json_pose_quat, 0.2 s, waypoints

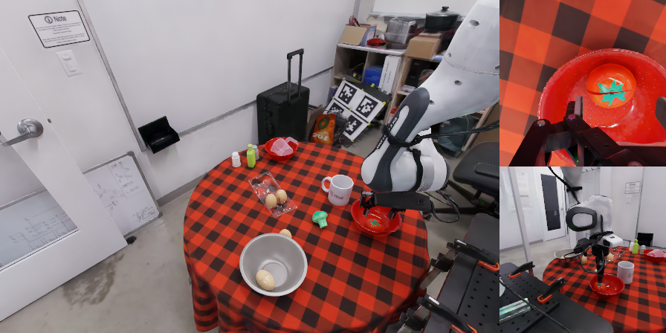R 405 -146 84, 0 0 -100, 83 55 0, 72. Camera 282 508 760, 59 -51 -63, -69 -72 -7
{"arm": {"position": [0.405, -0.146, 0.084], "rotation": [0.001, -0.473, -0.881, -0.002], "gripper": 0.072}}

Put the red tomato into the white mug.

{"arm": {"position": [0.406, -0.149, 0.041], "rotation": [0.003, -0.473, -0.881, 0.002], "gripper": 0.073}}
